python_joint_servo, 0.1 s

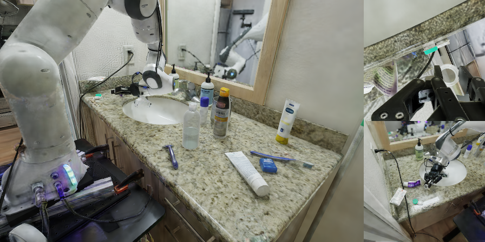R joints -9 42 28 -114 59 108 -124, 416 377 48, -48 85 -23, -84 -36 40, 29. Camera -99 -579 382, 67 60 -44, 67 -74 3
arm.servo_j([-0.165, 0.736, 0.483, -1.991, 1.028, 1.892, -2.156])
arm.gripper.move(0.029)

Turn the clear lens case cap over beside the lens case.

arm.servo_j([-0.237, 0.880, 0.520, -1.963, 1.061, 1.892, -2.604])
arm.gripper.move(0.000)
